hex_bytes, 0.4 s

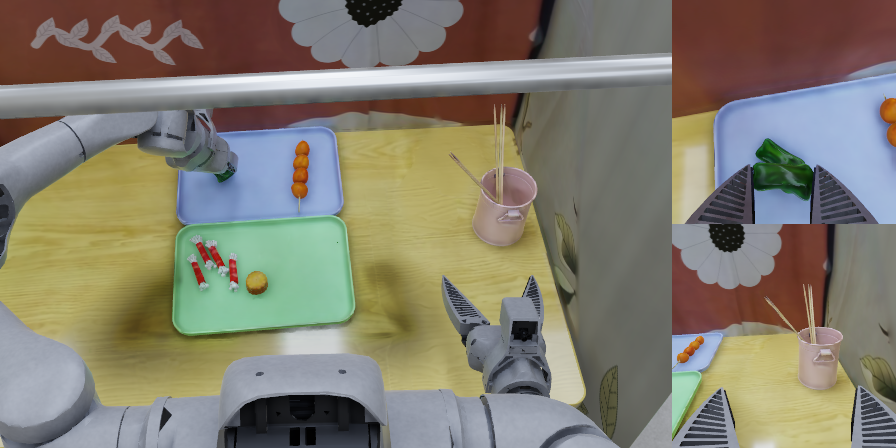R 228 991 601, -1 37 93, 100 1 1, 119. L -219 1086 914, 6 87 50, 99 0 -12, 56. Camera 1149, 0 81 58, 100 0 0

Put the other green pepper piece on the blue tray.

80080080080080080001EA2F6E19598B38366E492D
